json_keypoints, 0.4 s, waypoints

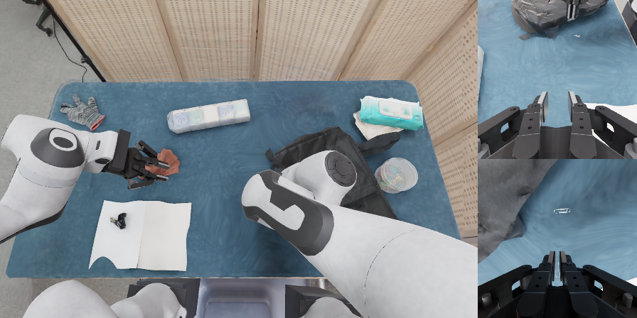R 339 -56 106, 6 31 -95, -93 37 6, 6. L 367 246 176, 3 -69 -72, -100 -5 0, 26. Camera 157 8 853, 36 4 -93, 7 -100 -1
{"right": {"points": [332.3, -93.1, 219.9, 351.4, -60.6, 105.2, 327.1, -50.9, 106.9]}, "left": {"points": [362.8, 329.1, 262.8, 343.9, 245.0, 176.2, 389.8, 247.3, 176.2]}}

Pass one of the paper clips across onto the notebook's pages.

{"right": {"points": [367.0, -83.4, 231.0, 380.3, -22.8, 127.8, 360.6, -19.6, 129.1]}, "left": {"points": [384.9, 233.7, 279.0, 367.7, 147.9, 193.7, 413.5, 150.8, 193.9]}}
